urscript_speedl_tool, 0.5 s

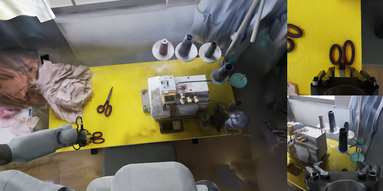R 545 959 214, -43 59 69, 84 -1 53, 89. L -298 1310 161, 19 98 10, 12 8 -99, 35. Camera 1324, 0 95 30, 100 0 0

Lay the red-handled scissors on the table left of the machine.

speedl(in_tool([0.000, 0.000, 0.000, 0.00, 0.00, 0.00]), a=5) # right
rq_move(0) # right
speedl(in_tool([0.048, -0.087, -0.106, 0.18, -0.21, 0.75]), a=5) # left
rq_move(153) # left
